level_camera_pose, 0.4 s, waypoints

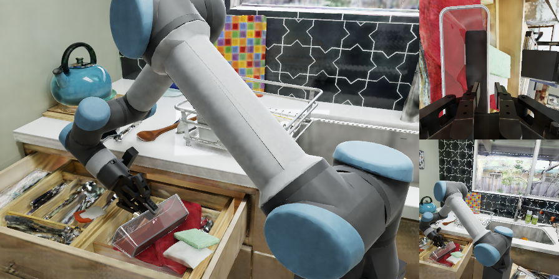R -154 580 796, 73 56 -40, 50 -83 -25, 22. Camera 749, 0 43 90, 100 0 0
R461645449573556460550417475022

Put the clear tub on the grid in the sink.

R463646448572556460550417474000
